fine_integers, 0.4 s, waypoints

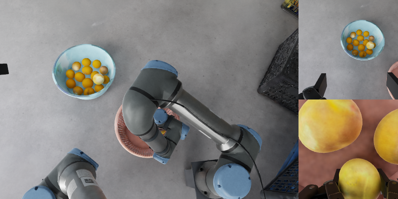R 299 -160 31, -3 -10 -99, 79 -62 4, 55. L 377 380 777, 48 0 -88, -1 -100 -1, 88. Camera 71 -5 1323, 31 -8 -95, -11 -99 5
29864,-16001,3125,27569,13388,-1092,5479,37746,38049,77748,-30398,189,-7828,8759

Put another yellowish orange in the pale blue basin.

31165,-13575,18875,27585,13389,-1050,1437,37746,38049,77752,-30398,189,-7829,8760
